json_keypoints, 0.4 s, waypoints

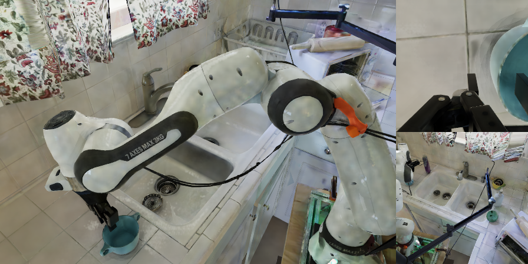R 619 262 65, -13 3 -99, -95 27 14, 40. Camera 214 564 761, 30 -70 -64, -92 -39 0
{"arm": {"points": [634.4, 257.9, 183.6, 647.1, 254.0, 60.6, 590.2, 270.2, 68.7]}}

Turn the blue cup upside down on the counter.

{"arm": {"points": [632.2, 252.7, 203.9, 644.9, 249.9, 80.9, 588.0, 265.8, 89.1]}}
